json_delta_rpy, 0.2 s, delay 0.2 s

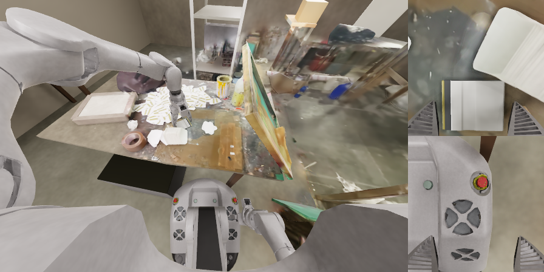R 42 -229 -330, 4 0 -100, -1 -100 0, 119. L 563 158 19, 0 0 -100, -48 88 0, 110. Base. Head 0 55. Camera 52 24 609, 57 -1 -82, -1 -100 1

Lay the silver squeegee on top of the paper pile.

{"left": {"position": {"x": 2.2, "y": 2.2, "z": -2.0}, "rotation": {"roll": 0.1, "pitch": 0.0, "yaw": 0.2}, "grip": 0.87}}
